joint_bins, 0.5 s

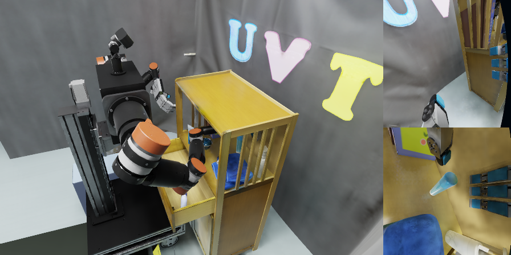R joints 142 -101 5 55 -47 -85 -61, 592 -170 325, 31 29 -91, -66 75 1, 67, tips -100 -54 142, -117 -137 144, -90 -153 141, -63 -170 138. L joints -92 -53 -124 93 -101 -130 -27, 380 477 257, 93 0 -38, 0 -100 0, 144, tips -105 36 147, -157 205 127, -127 221 126, -94 234 127. Camera -69 -1056 1076, 31 76 -56, 93 -38 0

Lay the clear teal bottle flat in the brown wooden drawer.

122 128 120 113 125 132 145 117 128 127 127 130 131 127 131 133 127 131 132 127 128 128 128 128 128 128 128 254 128 128 128 128 128 128 128 128 128 128 128 128
